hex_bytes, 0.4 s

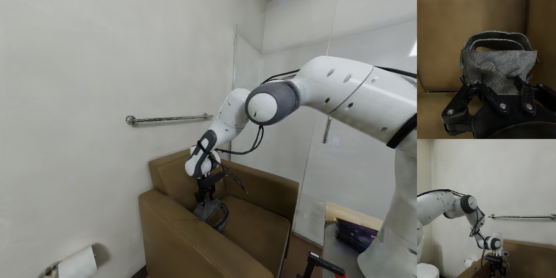R 7 519 666, 20 98 -7, -69 9 -72, 66. Camera 396, 0 21 98, 100 -2 0

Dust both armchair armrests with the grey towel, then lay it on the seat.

7D38118BA80080B7FDAA4
